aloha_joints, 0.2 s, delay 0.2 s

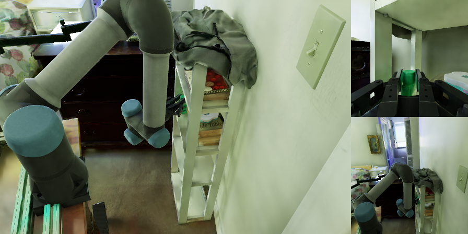R joints -160 -28 125 -105 86 181, 500 347 -83, 90 40 16, 41 -91 0, 22. Camera 162 -500 600, 26 71 -66, 94 -35 0
[-2.785, -0.495, 2.176, -1.834, 1.506, 3.152, 0.26]

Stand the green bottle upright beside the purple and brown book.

[-2.785, -0.551, 2.201, -1.805, 1.505, 3.152, 0.01]
